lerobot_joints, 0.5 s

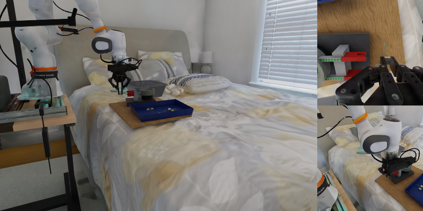R joints -39 11 21 -155 0 165 -99, 389 -104 108, 2 7 -100, -98 18 -1, 15. Camera 164 -1309 344, 35 90 -25, 93 -36 0
{"j1.pos": -38.7, "j2.pos": 10.8, "j3.pos": 20.8, "j4.pos": -155.0, "j5.pos": 0.1, "j6.pos": 165.0, "j7.pos": -98.5, "grip.pos": 17}

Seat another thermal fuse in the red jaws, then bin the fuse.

{"j1.pos": -35.8, "j2.pos": 11.5, "j3.pos": 19.3, "j4.pos": -153.5, "j5.pos": -3.2, "j6.pos": 164.9, "j7.pos": -94.9, "grip.pos": 0}
